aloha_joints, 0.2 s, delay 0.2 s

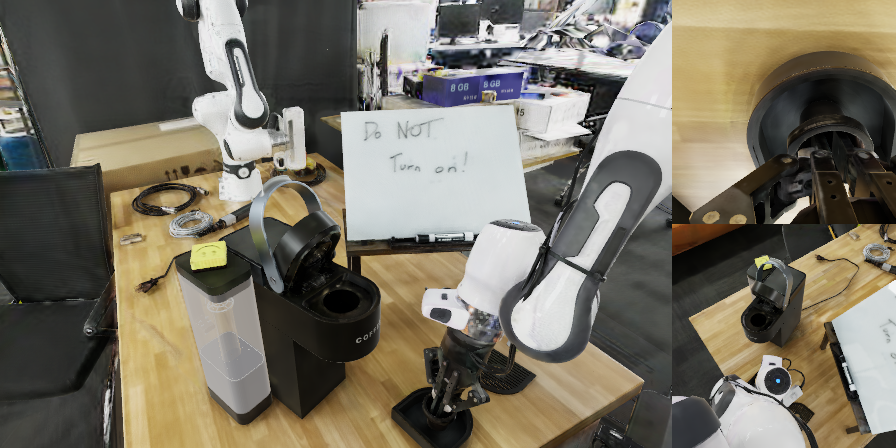R joints -57 44 30 -143 -36 176 -69, 425 -45 43, 9 30 -95, -95 31 1, 11. Camera 217 403 669, 61 -63 -48, -73 -68 -4
[-0.986, 0.760, 0.523, -2.492, -0.635, 3.067, -1.202, 0.12]

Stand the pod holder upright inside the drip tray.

[-0.980, 0.769, 0.519, -2.485, -0.639, 3.074, -1.190, 0.07]
